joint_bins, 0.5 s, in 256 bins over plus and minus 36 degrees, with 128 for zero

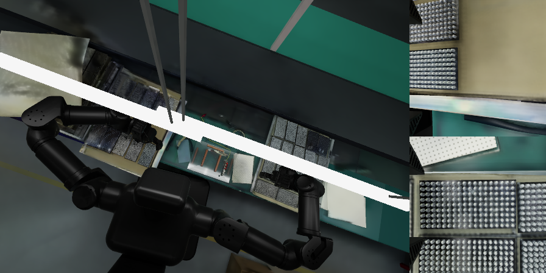R joints -96 -105 103 -104 -121 75 -33, 239 -531 75, 0 -1 -100, -12 -99 0, 76. L joints 74 119 60 -129 178 30 77, 241 174 109, -27 3 -96, -12 -99 0, 100. Camera 131 -57 1177, 22 -5 -97, 24 -96 11

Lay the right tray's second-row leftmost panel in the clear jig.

129 128 137 125 137 119 135 180 128 128 128 128 128 128 128 237
